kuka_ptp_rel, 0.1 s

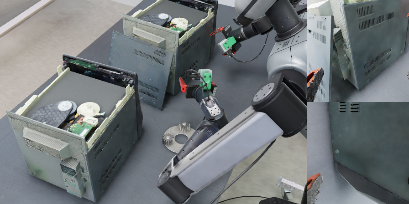R joints 4 96 -26 -87 -75 4, 332 -377 155, 74 -8 -67, 66 -9 74, 93. L joints 11 153 -46 126 56 -61, 323 -71 179, 65 -75 -8, -75 -64 -14, 93. Camera -18 904 1015, 34 -65 -68, -89 -46 0

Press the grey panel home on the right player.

R: PTP_REL {A1 0.04, A2 -0.17, A3 0.30, A4 0.02, A5 -0.13, A6 -0.01}
R: GRIP(93.8)
L: GRIP(93.8)
